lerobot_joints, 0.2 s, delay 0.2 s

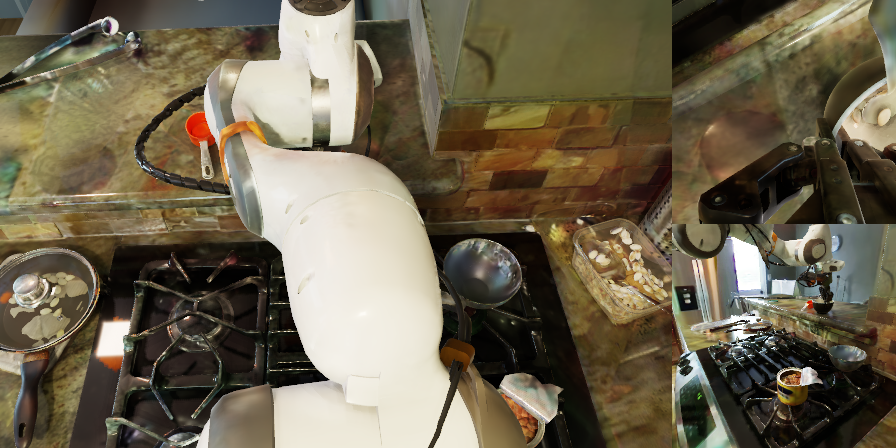R joints -10 36 16 -70 -7 124 31, 813 23 223, 32 7 -95, 42 89 20, 6. Camera 150 -3 873, 61 -1 -79, -3 -100 -1
{"j1.pos": -10.2, "j2.pos": 35.8, "j3.pos": 15.8, "j4.pos": -69.8, "j5.pos": -7.3, "j6.pos": 124.4, "j7.pos": 30.6, "grip.pos": 6}

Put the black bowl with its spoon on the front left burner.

{"j1.pos": -10.2, "j2.pos": 34.6, "j3.pos": 16.0, "j4.pos": -68.7, "j5.pos": -7.0, "j6.pos": 122.1, "j7.pos": 30.5, "grip.pos": 0}
